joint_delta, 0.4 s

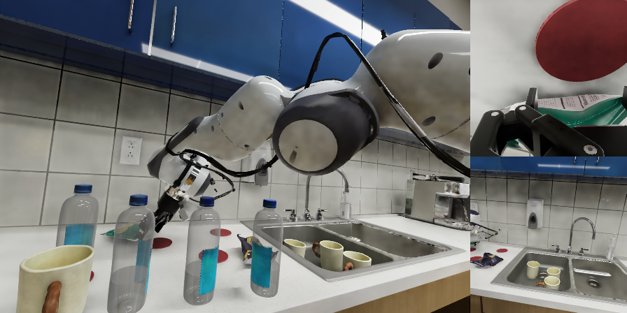R joints -132 -68 144 -61 70 136 -63, 757 426 21, 27 43 -86, -81 59 4, 87. Camera 32 441 271, 91 -40 6, -40 -91 8

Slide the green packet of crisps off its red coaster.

R471450511582512518480500
